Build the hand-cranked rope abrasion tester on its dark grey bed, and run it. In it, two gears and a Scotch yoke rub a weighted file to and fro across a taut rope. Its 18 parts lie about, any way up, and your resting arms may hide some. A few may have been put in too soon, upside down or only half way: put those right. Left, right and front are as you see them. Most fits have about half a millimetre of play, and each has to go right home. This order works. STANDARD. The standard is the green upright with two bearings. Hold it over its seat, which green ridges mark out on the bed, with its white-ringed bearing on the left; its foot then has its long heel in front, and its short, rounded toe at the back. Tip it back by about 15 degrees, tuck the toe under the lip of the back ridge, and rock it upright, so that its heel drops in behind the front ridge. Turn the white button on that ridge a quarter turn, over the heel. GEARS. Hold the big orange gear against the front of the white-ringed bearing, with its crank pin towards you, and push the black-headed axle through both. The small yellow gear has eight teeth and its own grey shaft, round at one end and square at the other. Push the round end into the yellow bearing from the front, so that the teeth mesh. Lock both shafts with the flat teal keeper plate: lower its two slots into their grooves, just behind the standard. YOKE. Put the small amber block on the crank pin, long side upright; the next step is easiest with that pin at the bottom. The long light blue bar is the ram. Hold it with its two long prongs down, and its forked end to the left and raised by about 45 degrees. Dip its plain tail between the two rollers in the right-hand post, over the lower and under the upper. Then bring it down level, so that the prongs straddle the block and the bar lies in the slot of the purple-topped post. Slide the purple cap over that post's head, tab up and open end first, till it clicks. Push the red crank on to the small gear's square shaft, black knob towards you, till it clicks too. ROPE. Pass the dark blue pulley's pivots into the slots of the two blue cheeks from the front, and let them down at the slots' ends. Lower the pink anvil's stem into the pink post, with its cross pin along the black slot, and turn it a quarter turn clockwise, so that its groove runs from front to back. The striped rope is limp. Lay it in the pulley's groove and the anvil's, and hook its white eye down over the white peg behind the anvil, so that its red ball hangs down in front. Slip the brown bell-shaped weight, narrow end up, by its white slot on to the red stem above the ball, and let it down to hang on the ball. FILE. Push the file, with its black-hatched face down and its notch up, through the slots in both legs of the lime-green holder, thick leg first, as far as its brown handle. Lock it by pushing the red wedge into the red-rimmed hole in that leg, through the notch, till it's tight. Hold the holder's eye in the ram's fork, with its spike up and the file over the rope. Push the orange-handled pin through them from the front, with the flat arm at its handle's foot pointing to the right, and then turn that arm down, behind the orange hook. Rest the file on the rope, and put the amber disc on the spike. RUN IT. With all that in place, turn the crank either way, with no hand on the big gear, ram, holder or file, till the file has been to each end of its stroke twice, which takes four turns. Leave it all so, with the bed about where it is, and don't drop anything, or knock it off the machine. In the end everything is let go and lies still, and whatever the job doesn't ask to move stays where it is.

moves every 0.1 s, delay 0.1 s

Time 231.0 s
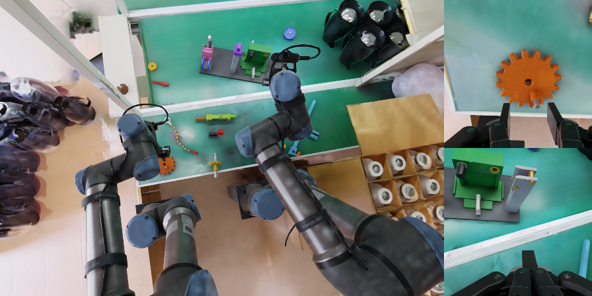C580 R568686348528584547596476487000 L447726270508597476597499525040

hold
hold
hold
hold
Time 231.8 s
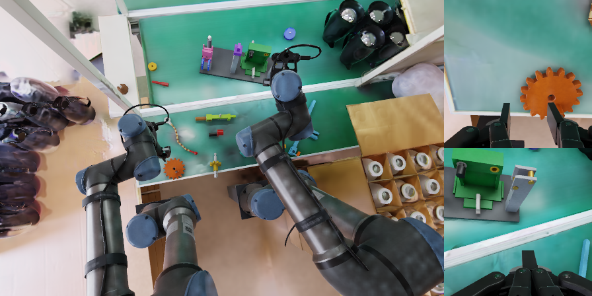C580 R569686348526585546597477489000 L448726270507597475597499524040

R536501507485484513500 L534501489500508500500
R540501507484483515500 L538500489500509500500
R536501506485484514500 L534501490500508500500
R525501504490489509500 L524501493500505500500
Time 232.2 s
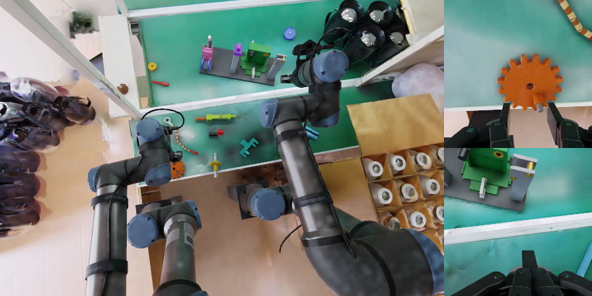C580 R581686350505594533599491509000 L459727267505597475599499515040

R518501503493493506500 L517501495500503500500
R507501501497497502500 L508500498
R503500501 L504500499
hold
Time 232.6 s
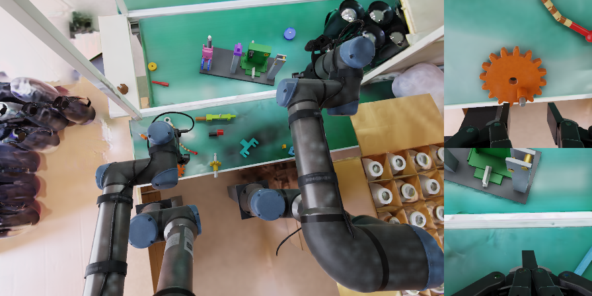C580 R587686351496597525598499518000 L465727265503597475599499511040

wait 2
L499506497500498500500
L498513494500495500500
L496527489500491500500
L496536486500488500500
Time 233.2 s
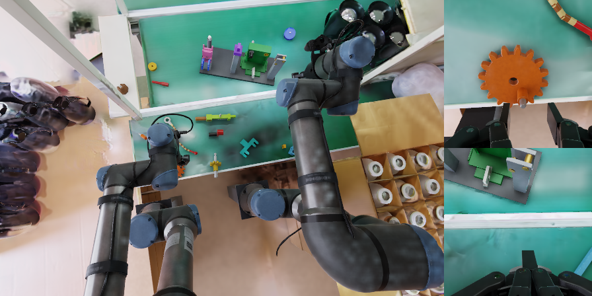C580 R587686351496597525598499518000 L464731263505597475599499516040

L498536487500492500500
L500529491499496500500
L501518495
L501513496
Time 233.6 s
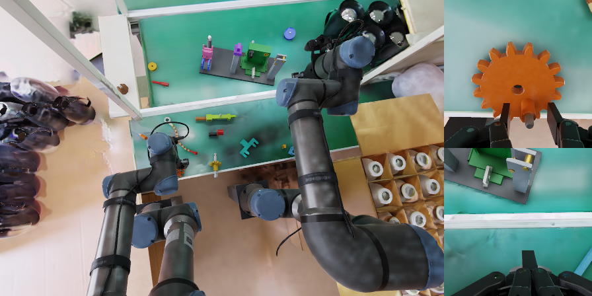C580 R587686351496597525598499518000 L464743259507596474597499523040

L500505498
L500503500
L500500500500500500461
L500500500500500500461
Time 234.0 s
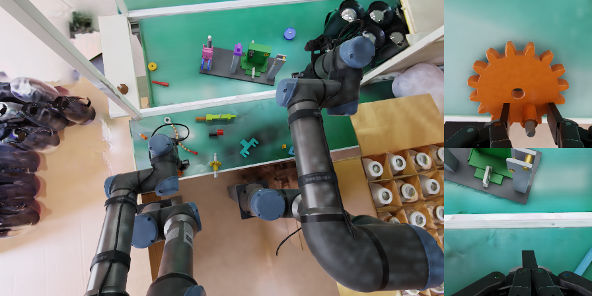C580 R587686351496597525598499518000 L464744259507596474597499523039

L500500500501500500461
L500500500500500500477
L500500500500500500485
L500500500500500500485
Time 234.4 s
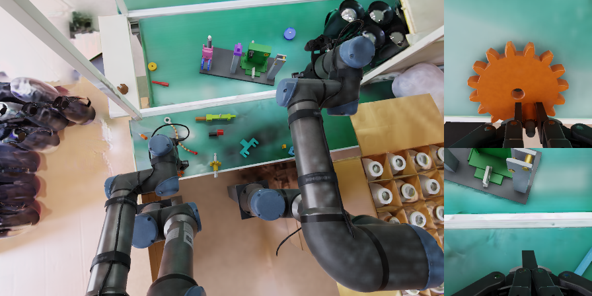C580 R587686351496597525598499518000 L464744259507597475597499523016

L500500500500500500485
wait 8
R493501501498496501500 L500492500
R486501501496493501500 L500483500
R468502503491483503514 L502471505502501500490
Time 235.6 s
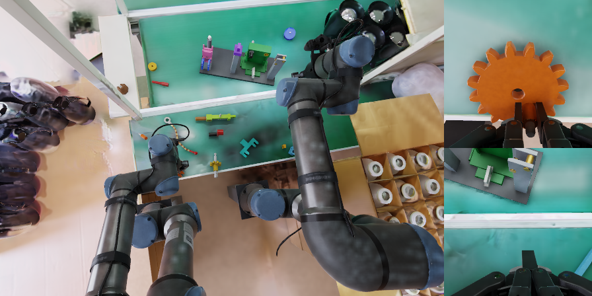C580 R584686351494597523597500522000 L464742259507596474597499523016

R455502504488476503508 L505465510504503501490
R439502506483466505515 L518470526510508502490
R432502506481463505500 L529477539515512503490
R428502506480460506515 L541484555522517505490
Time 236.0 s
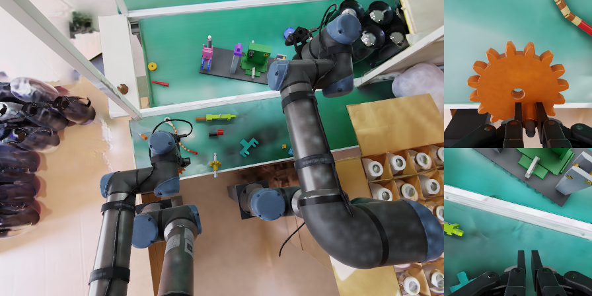C580 R565687353485599501583512555014 L469731266503599484599499515016

R428503506480460505509 L546483562525519505490
R432502506481462505515 L550483567526521506490
R435502506482464505508 L550483567526520506490
R447501504485471504511 L551483567526520506490
